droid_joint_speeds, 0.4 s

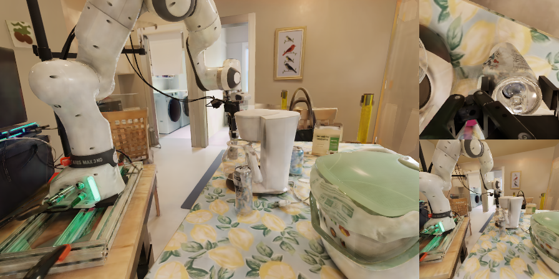R joints -9 36 44 -113 -36 135 61, 507 340 173, 0 2 -100, 7 100 2, 61. Camera 276 -625 426, 11 96 -27, 99 -13 -5

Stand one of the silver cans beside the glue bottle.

[0.10, 0.13, -0.07, 0.13, -0.06, 0.00, 0.03, 0.31]
